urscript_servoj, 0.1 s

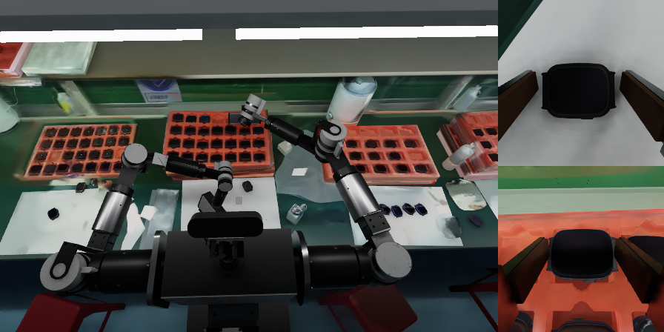R joints -1 106 -2 -38 53 65 63, 756 -50 154, 68 -1 -73, -1 -100 -1, 52. L joints -4 102 25 -85 66 -85 -37, 242 132 23, -27 35 -90, 80 60 0, 63. Camera -146 -42 1271, 49 -2 -87, -3 -100 1
servoj([-0.0191, 1.8418, -0.0347, -0.6549, 0.9290, 1.1311, 1.1042]) # right
rq_move(76) # right
servoj([-0.0781, 1.7869, 0.4329, -1.4779, 1.1463, -1.4839, -0.6413]) # left
rq_move(37) # left

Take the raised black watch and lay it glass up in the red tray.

servoj([-0.0246, 1.8419, -0.0338, -0.6528, 0.9253, 1.1280, 1.1025]) # right
rq_move(116) # right
rq_move(35) # left
